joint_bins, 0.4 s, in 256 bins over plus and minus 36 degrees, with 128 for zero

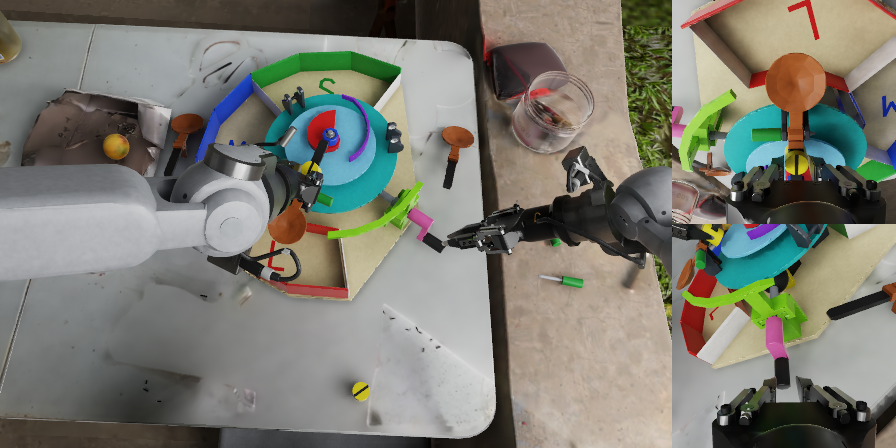R joints -130 -23 71 92 86 -24 -49, 438 -198 48, 5 75 -66, 71 -49 -51, 22. L joints 121 53 -90 -120 35 -15 47, 500 26 145, 55 -23 -80, 40 92 1, 26. Camera 122 -27 896, 37 1 -93, 4 -100 0

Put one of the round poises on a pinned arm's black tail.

128 128 128 128 128 128 128 59 126 143 126 156 99 95 128 0
